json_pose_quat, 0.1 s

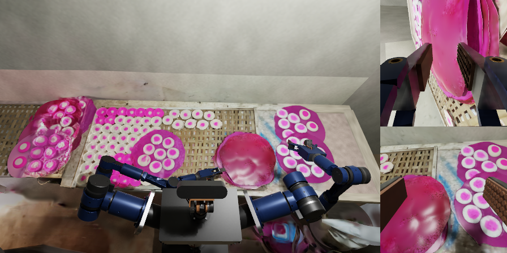R 318 -506 354, 76 3 -65, -2 -100 -7, 75. L 252 -150 96, 34 -84 -43, -13 41 -90, 27. Camera -188 32 1352, 51 0 -86, 1 -100 0
{"right": {"position": [0.318, -0.506, 0.354], "rotation": [0.026, -0.909, 0.023, -0.415], "gripper": 0.075}, "left": {"position": [0.252, -0.150, 0.096], "rotation": [0.111, -0.149, 0.831, -0.524], "gripper": 0.027}}

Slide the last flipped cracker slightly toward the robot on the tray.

{"right": {"rotation": [0.026, -0.909, 0.024, -0.415]}, "left": {"position": [0.277, -0.116, 0.104], "rotation": [0.116, -0.260, 0.805, -0.520], "gripper": 0.068}}
